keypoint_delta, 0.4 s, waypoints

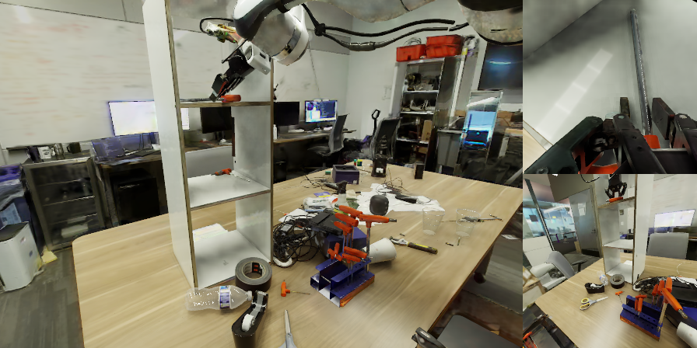R -138 -4 821, -66 66 37, 38 -13 92, 23. Camera 627, 0 29 96, 100 1 0

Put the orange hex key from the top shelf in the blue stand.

R492506509497494505493495497
